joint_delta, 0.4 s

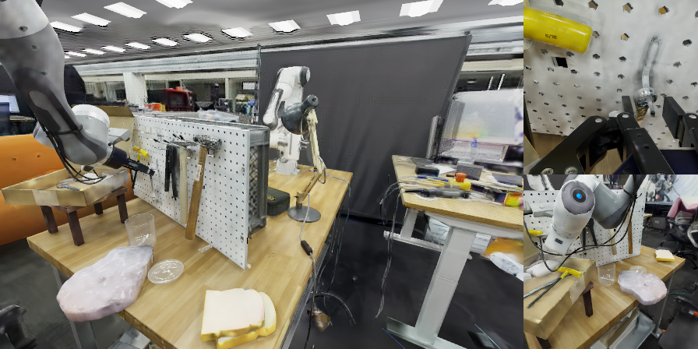R joints 29 37 5 -104 -106 146 -52, 666 354 199, 82 -9 -56, -10 -100 1, 34. Camera 147 -439 464, 84 45 -30, 48 -88 3

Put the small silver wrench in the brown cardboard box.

R487526499532492528496500
